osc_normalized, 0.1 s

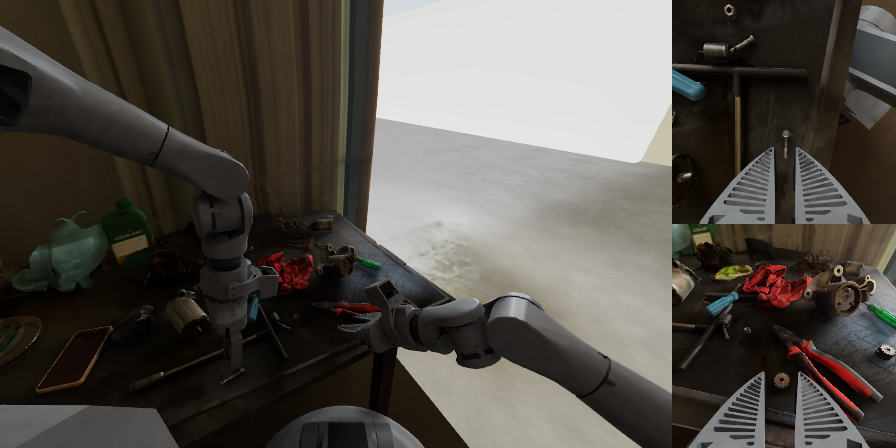R 248 -9 38, 60 49 -64, 63 -77 0, 39. L 140 249 59, -8 11 -99, -82 -57 0, 24. Base. Camera -240 26 584, 89 0 -47, 0 -100 0

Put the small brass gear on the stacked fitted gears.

[0.000, 0.000, 0.000, 0.000, 0.000, 0.000, 0.31, -0.004, 0.008, 0.013, 0.055, 0.036, -0.007, 0.59, 0.000, 0.000, 0.000]
